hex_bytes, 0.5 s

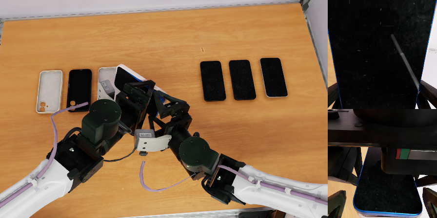R -23 616 230, -54 17 82, 19 -93 31, 91. L -47 616 264, 52 40 75, 23 -92 33, 75. Camera 816, -1 94 35, 100 1 0

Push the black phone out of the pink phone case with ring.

7FF8047F88008008000018028007FB800800800588
